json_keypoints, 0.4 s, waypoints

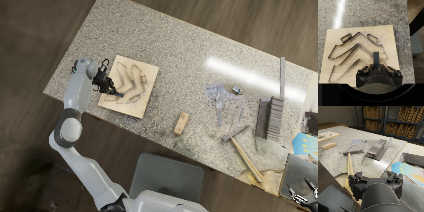R 297 -567 135, 71 40 -58, 50 -87 1, 89. L 532 439 43, -4 -35 -94, -99 10 0, 22. Camera 195 94 1372, 24 6 -97, 25 -97 0
{"right": {"points": [212.1, -614.5, 204.6, 269.9, -519.1, 134.2, 324.0, -614.1, 134.8]}, "left": {"points": [536.6, 480.3, 155.8, 510.7, 440.9, 43.4, 552.6, 436.4, 43.3]}}

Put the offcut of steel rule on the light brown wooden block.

{"left": {"points": [537.8, 479.2, 185.7, 524.1, 438.9, 73.1, 544.0, 436.8, 73.2]}}
